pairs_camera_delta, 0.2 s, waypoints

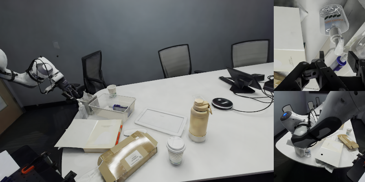R -450 51 1001, 55 75 37, 5 -47 88, 46. Camera 653, -12 -88 -47

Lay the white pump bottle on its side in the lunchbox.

position x=+8 y=+16 z=+16 rotation rx=+0.2 ry=+0.1 rz=+0.0 grip=+1
